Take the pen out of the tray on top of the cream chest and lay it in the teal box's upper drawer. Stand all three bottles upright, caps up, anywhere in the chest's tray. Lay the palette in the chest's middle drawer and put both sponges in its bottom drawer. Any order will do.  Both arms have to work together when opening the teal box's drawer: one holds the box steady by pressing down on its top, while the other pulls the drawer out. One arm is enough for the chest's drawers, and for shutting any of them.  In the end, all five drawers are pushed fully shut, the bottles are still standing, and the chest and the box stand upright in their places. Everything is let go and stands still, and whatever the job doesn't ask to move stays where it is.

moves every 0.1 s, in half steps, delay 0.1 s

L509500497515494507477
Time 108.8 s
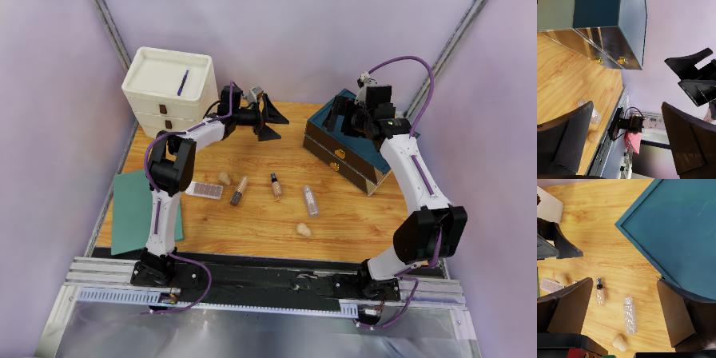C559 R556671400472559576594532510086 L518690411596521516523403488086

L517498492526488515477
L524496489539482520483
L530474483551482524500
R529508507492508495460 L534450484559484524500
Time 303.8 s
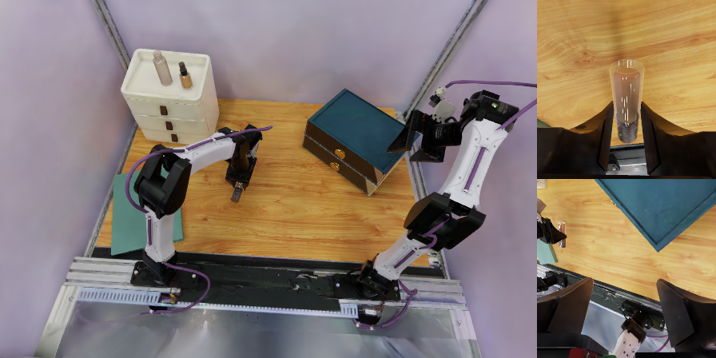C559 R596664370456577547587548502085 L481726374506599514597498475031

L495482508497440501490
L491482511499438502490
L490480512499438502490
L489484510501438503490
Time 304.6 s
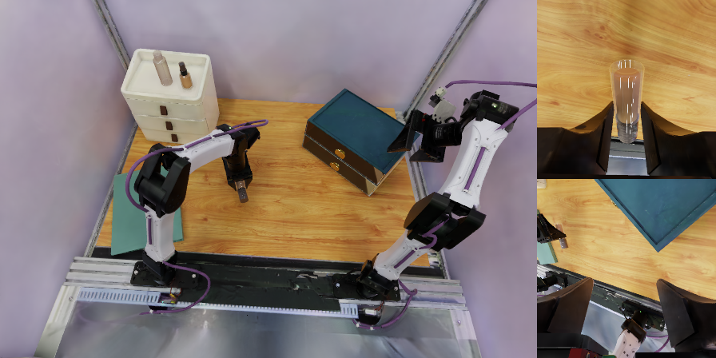C559 R596664370456577547587548502085 L481724373500599511596497527031

L486482510503436507490
L485484509503436507490
L485484509503436507490
L485484512504438505490
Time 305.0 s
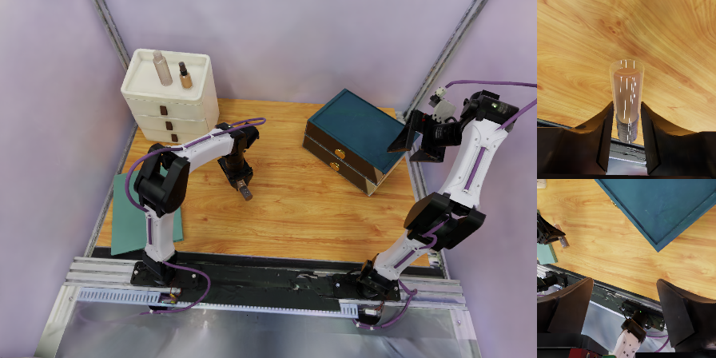C559 R596664370456577547587548502085 L481723373496599510585498553031

L484486511506438506490
L484494511506438506490
L484500511506436509490
L484522506506436509490
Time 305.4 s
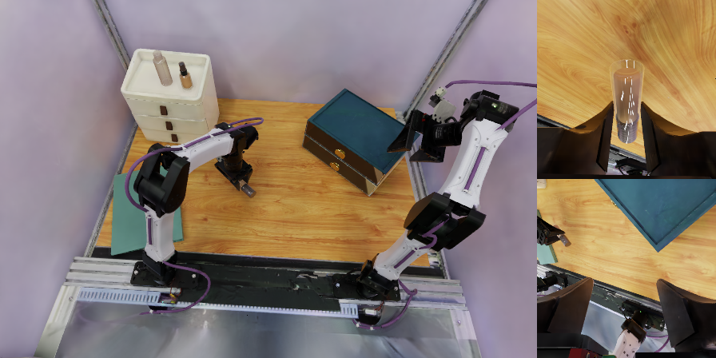C559 R596664370456577547587548502085 L480723374493599509568498574031

L483538504503440509490
L481540500503454509490
L484544502502470508490
L488540504503482507490
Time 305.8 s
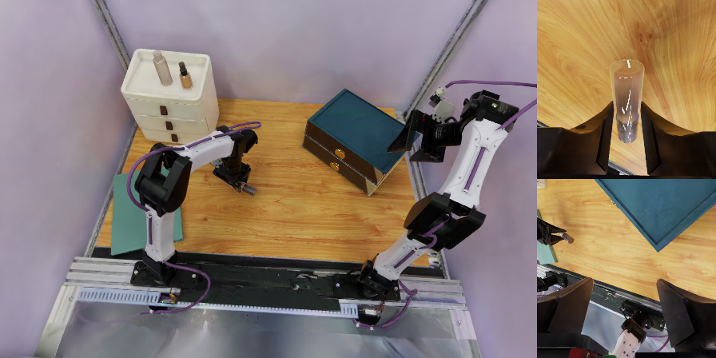C559 R596664370456577547587548502086 L479727374489599507547499588031

L490532505503490507490
L489530502503494507490
L487526501503498507490
L486526500502498508490
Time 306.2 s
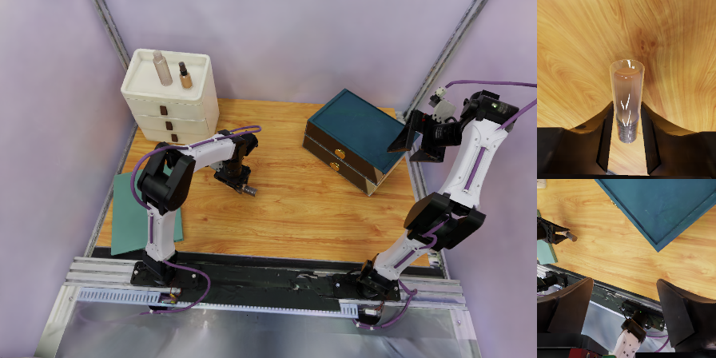C559 R596664370456577547587548502086 L480731375489599507542498591031

L486526500502498508490
L487522501502498508490
L486522500500498507490
L486522500500498507490
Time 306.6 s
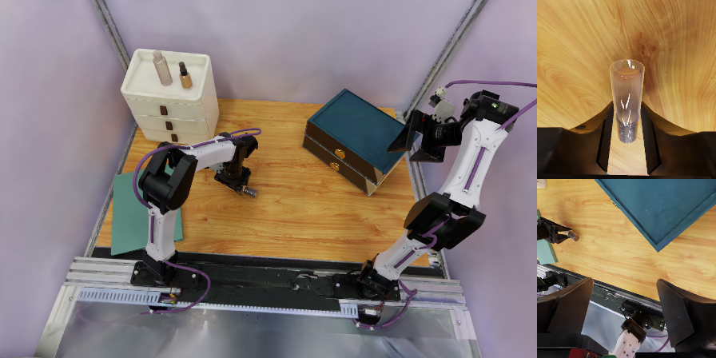C559 R596664370456577547587548502086 L480734375489599508542498591031

L485520497500500507490
L486518496500500507490
L486512496500500507490
L484510495500500507490
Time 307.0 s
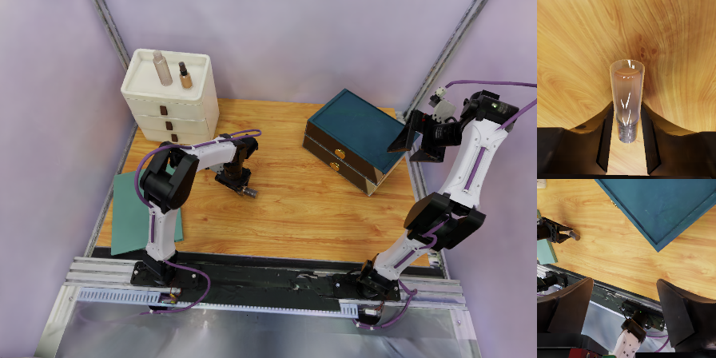C559 R596664370456577547587548502086 L480735375489599508542497591031

L484510495499500509490
L484510495499500509490
L485510493499500509490
L489508495498500506490
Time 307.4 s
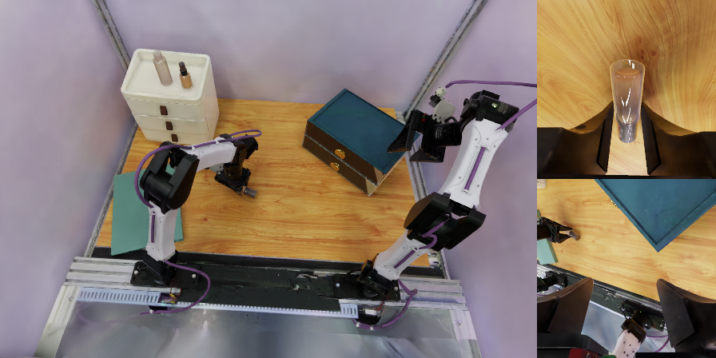C559 R596664370456577547587548502086 L479735375488599509542497591031

L492506495
L493504496
L496504495
L496504495
L496504495
L495504497
L496504495
L496504495
L496504495
L496504495
L496504495
L496504495499500502526
L495504497499500502526
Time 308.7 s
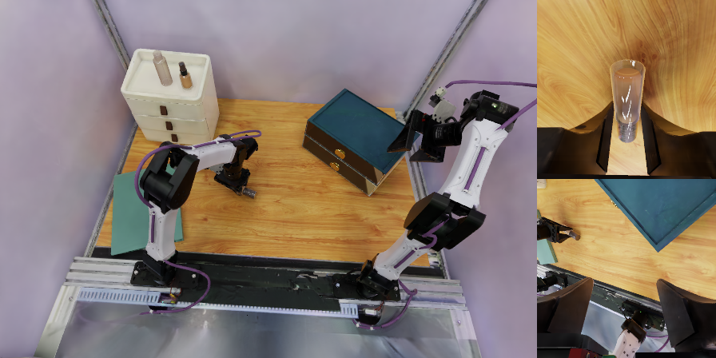C559 R596664370456577547587548502086 L479736375487599509542497591031

L495504497499500502524
L502496501
L504496500
L503496499
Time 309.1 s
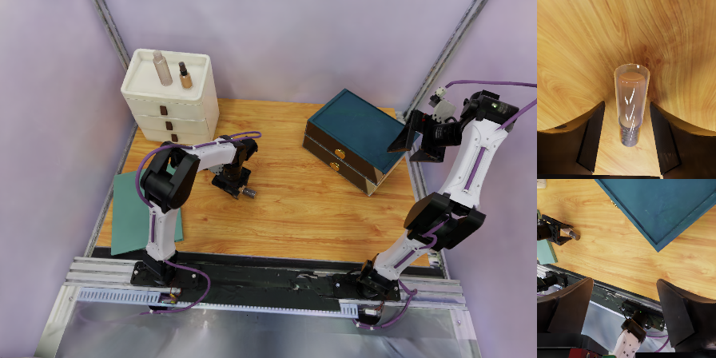C559 R596664370456577547587548502086 L478737375485599508542499591055

L503496499
L503448499
L501400498
L504382500
L512370515507500493500
L512394515504542493500
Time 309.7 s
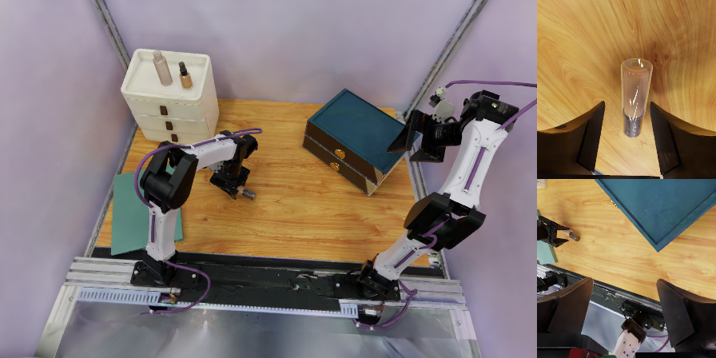C559 R596664370456577547587548502086 L476731373482598503542505591055

L510422511495582497500
L511446509488620500500
L511460512486640500500
L510474511483650504500
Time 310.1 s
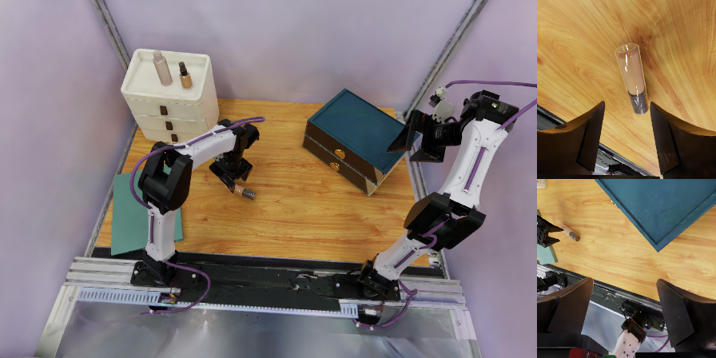C559 R596664370456577547587548502086 L477722374483598504568509572055

L508480510481656504500
L512476510481660504500
L514474516482660503500
L512472518483660501500
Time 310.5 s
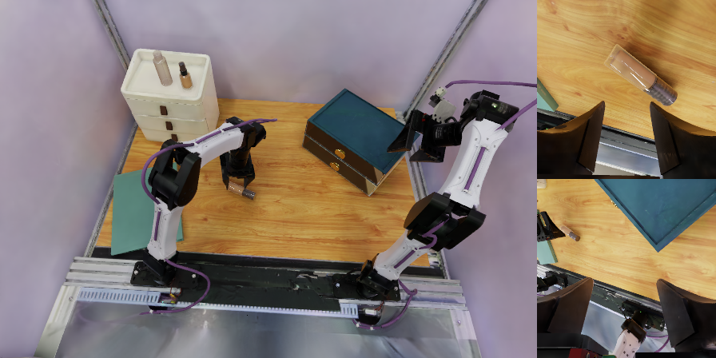C559 R596664370456577547587548502086 L477723373482598502598518510055

L511474519483660501500
L512474522483658501500
L514476526483658501500
L516478527483658501500
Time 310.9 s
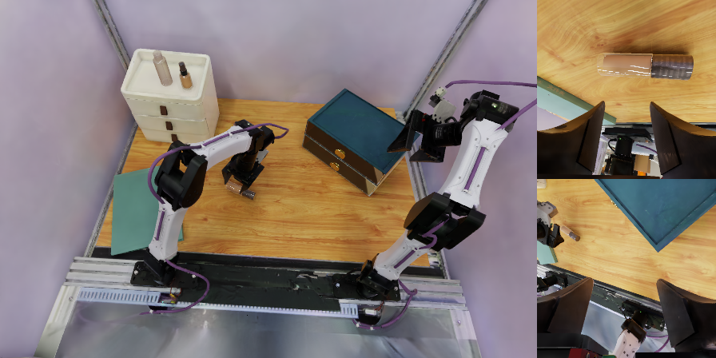C559 R596664370456577547587548502086 L476722371481598502579517440055

L517480525481660500500
L516482522480660501500
L518480524481660500500
L526478526488628492506
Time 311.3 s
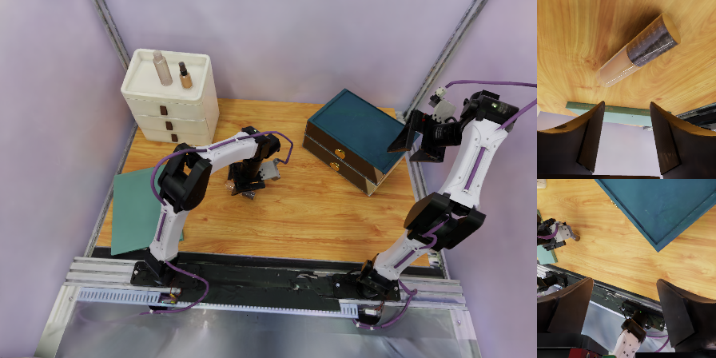C559 R596664370456577547587548502086 L475724371477597500518504402055

L534474529497596486506
L538472529505570482505
L539476528505556482500
L537474524507540481500
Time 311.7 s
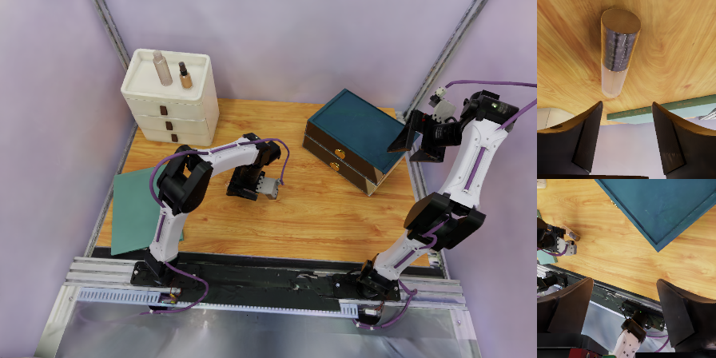C559 R596664370456577547587548502086 L475726371475597499473493404061

L537470524510526480500
L535468520512514482500
L533466519512508482500
L531464518512506482500
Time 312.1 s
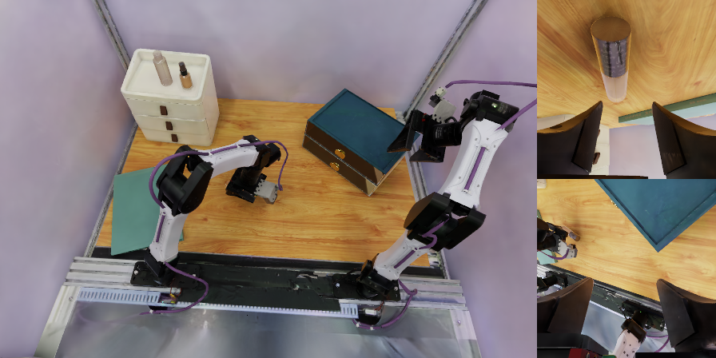C559 R596664370456577547587548502086 L475727371476597500462491408061

L531464518512506482500
L528466516511504483500
L524476511509502487500
L516488508505502492500
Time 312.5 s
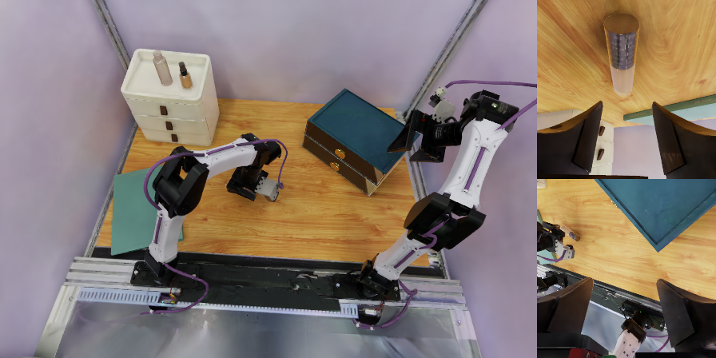C559 R596664370456577547587548502086 L477723373481598505460497409061

L511500505
L506502502
L504502500
hold
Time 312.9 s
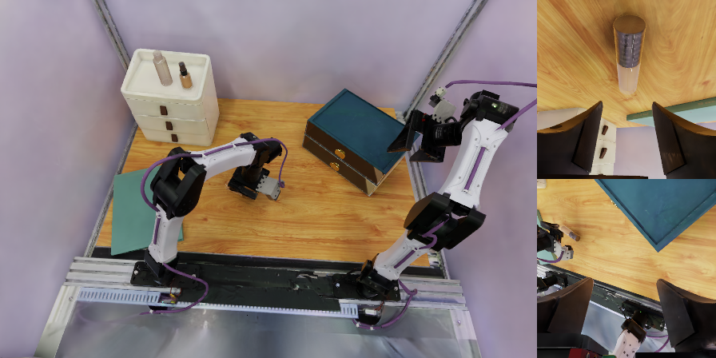C559 R596664370456577547587548502086 L479722374483598507459500409061

hold
hold
hold
hold
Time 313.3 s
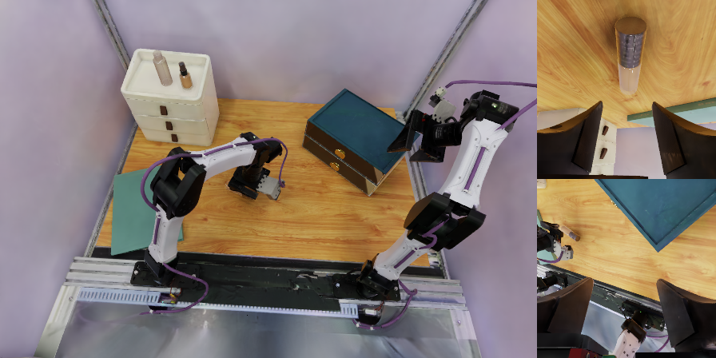C559 R596664370456577547587548502086 L479722374484598508459500409061

hold
L499526497
L500546496
L500552496
L495562490495500504500
L493564488494500506500
L491564487494500506500
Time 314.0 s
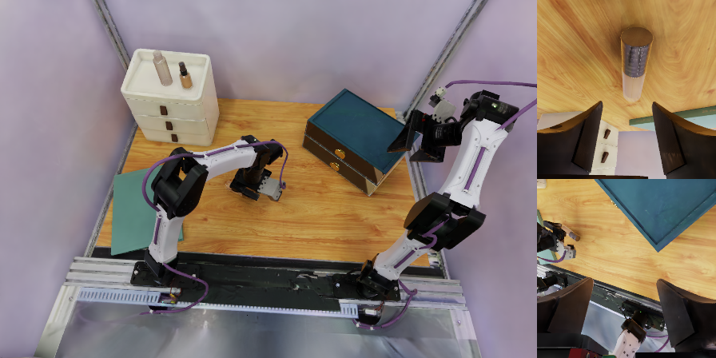C559 R596664370456577547587548502086 L481725375486599509458503409061

L490560486494500506500
L490552486494500506500
L490546486494500506500
L490546486494498506500
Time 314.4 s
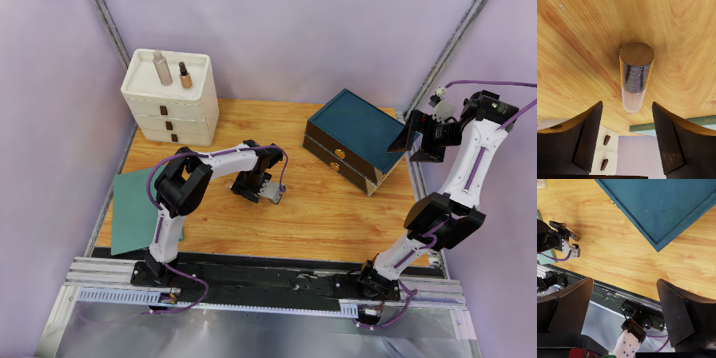C559 R596664370456577547587548502086 L481730375486599510458503409061

L485548486494498506500
L484548485493498507500
L484542485493498507500
L484536485493498507500
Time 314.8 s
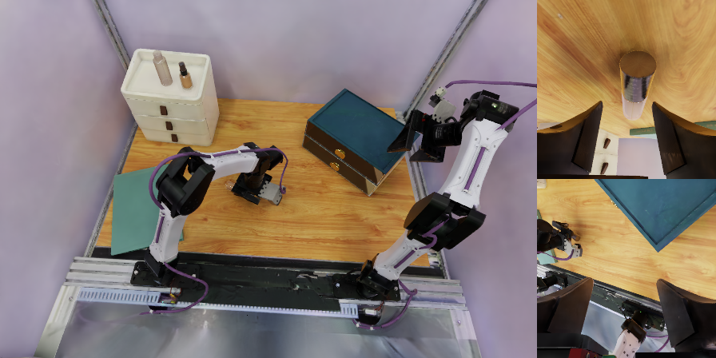C559 R596664370456577547587548502086 L481733375486599510458503409061

L484532485493498507500
L484530485493498507500
L482530484493498507460
L482530484493498507460
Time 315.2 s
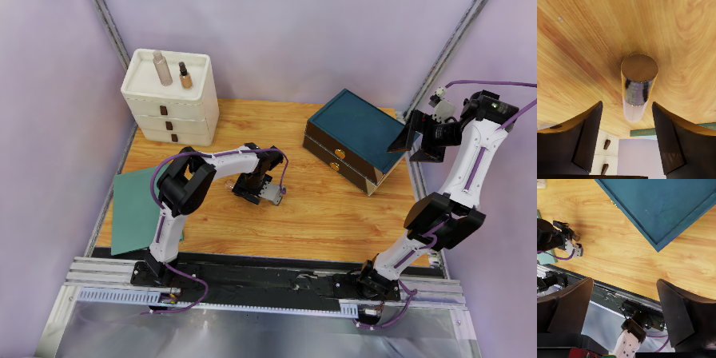C559 R596664370456577547587548502086 L482733375486599510458503409056

L484526485493498507460
L487520487494498506470
L487520487494498506470
L487520487495498504470
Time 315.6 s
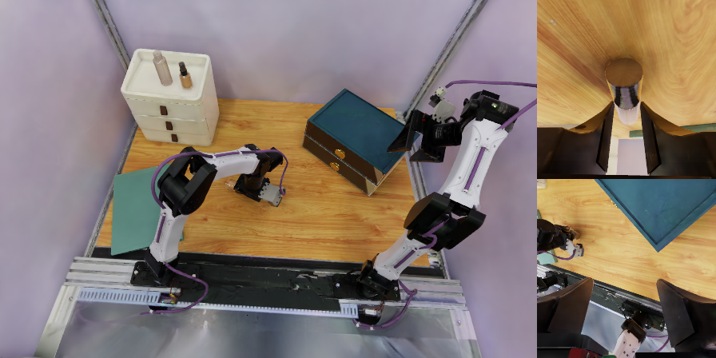C559 R596664370456577547587548502086 L481734374485598510458503409031

L488520490495498504490
L487520487495498504490
L487520487492498505490
L487518487492498505490
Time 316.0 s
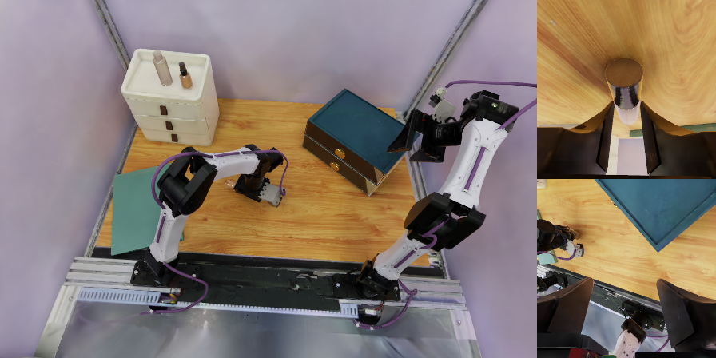C559 R596664370456577547587548502086 L481734374485598510458503409031

L487518487492498505490
L489518488493500503490
L490520489493500503490
L489520488493500503490
L490518486493500503490
L490518486492500505490
L488518485492500505490
L487518487492498505490
L489518488493498503490
L489480488497488491490
L488442490500478478490
L481416497503466469490
L476390511509456460490
L468374532514450459490
L460374541518450461490
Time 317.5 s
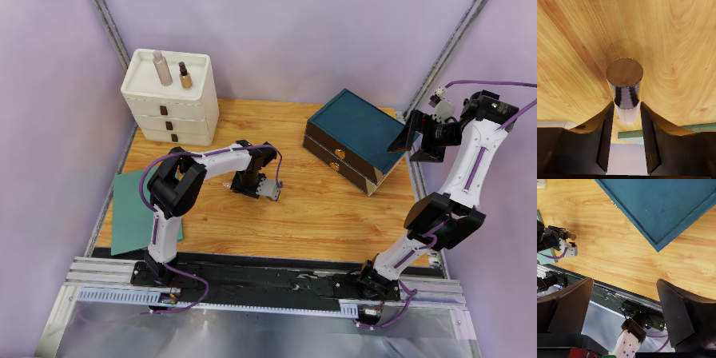C559 R596664370456577547587548502086 L479728374494600508471506405031

L453382543517450463490
L455384547517450463490
L458378551520450461490
L461368556526452460490
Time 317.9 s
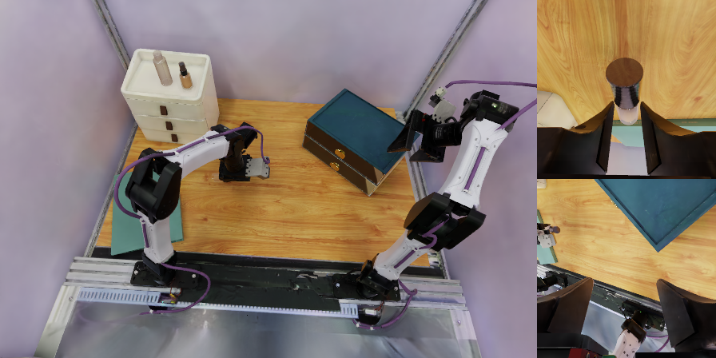C559 R596664370456577547587548502086 L470718379505599512497512401031

L460362558529452459490
L460358558529452459490
L458358558529452459490
L456360557529454459490
